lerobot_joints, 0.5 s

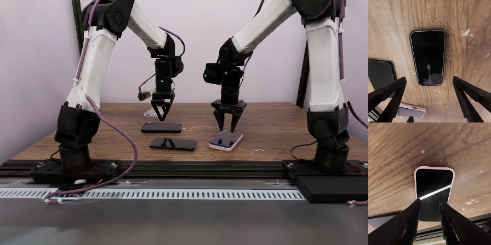R joints 41 102 64 -51 -1 67, 234 -101 43, 0 2 -100, -45 -89 -2, 33. L joints -29 115 87 -61 0 -115, 330 122 64, 1 1 -100, 100 -7 1, 87. Camera -477 36 303, 95 1 -32, 1 -100 0
{"right_j1.pos": 40.5, "right_j2.pos": 102.5, "right_j3.pos": 64.3, "right_j4.pos": -50.9, "right_j5.pos": -0.9, "right_j6.pos": 67.1, "right_grip.pos": 38, "left_j1.pos": -29.0, "left_j2.pos": 115.4, "left_j3.pos": 86.7, "left_j4.pos": -60.8, "left_j5.pos": 0.4, "left_j6.pos": -114.7, "left_grip.pos": 98}

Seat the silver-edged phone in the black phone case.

{"right_j1.pos": 52.8, "right_j2.pos": 98.4, "right_j3.pos": 58.1, "right_j4.pos": -48.9, "right_j5.pos": -0.8, "right_j6.pos": 81.7, "right_grip.pos": 37, "left_j1.pos": -29.0, "left_j2.pos": 115.4, "left_j3.pos": 86.7, "left_j4.pos": -60.8, "left_j5.pos": 0.4, "left_j6.pos": -114.7, "left_grip.pos": 100}
